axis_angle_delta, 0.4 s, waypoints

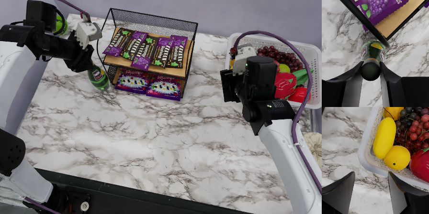R 461 -214 166, 73 8 -68, 32 -92 24, 56. L 458 283 171, 42 -44 -79, -72 -69 1, 27. Camera 134 -29 779, 32 7 -94, 18 -98 -1

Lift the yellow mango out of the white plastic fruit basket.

right position: 7.7 -3.6 -1.3; rotation: 0.75 0.43 -0.51 26.0; gripper: 5.7
left position: 0.0 0.0 0.0; rotation: 0.47 -0.07 -0.88 0.7; gripper: 0.0
